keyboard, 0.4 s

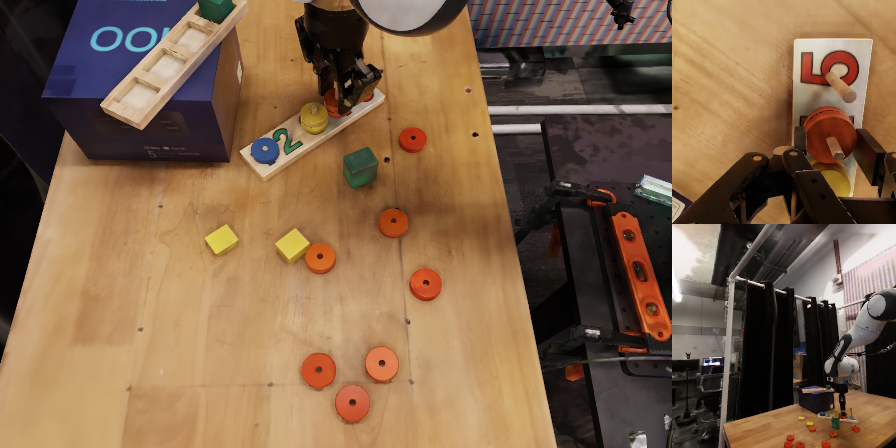R 2 516 453, 0 100 0, 62 0 -78, 35. Camera 552, 0 89 45, 100 0 0

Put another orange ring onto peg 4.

> r2 z25
